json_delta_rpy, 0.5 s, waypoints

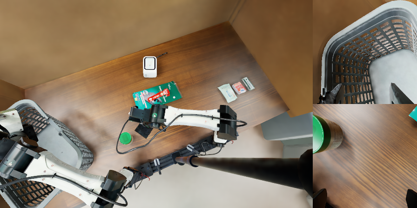R 207 98 144, 10 23 -97, 59 -79 -13, 88. L 312 547 380, 57 54 -61, 21 -82 -53, 45. Camera 52 100 936, 30 -12 -95, -37 -93 0

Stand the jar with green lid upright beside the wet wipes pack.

{"right": {"position": {"x": -8.7, "y": 126.1, "z": -13.9}, "rotation": {"roll": 0.2, "pitch": -1.6, "yaw": 6.0}, "grip": 0.92}, "left": {"position": {"x": 0.1, "y": 0.0, "z": 0.1}, "rotation": {"roll": 0.1, "pitch": -0.1, "yaw": 0.0}, "grip": 0.45}}
